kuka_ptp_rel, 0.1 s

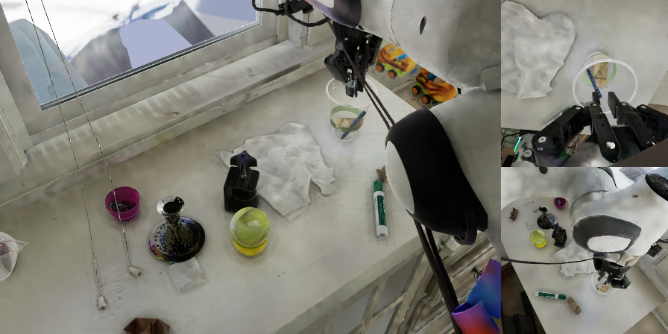R joints 20 25 -36 -83 8 94 144, 615 -113 123, -20 -7 -98, 35 -94 0, 20. Camera -6 360 744, 62 -26 -74, -39 -92 0

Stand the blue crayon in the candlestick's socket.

PTP_REL {A1 0.32, A2 -0.10, A3 -0.15, A4 -1.00, A5 -0.16, A6 0.86, A7 0.00}
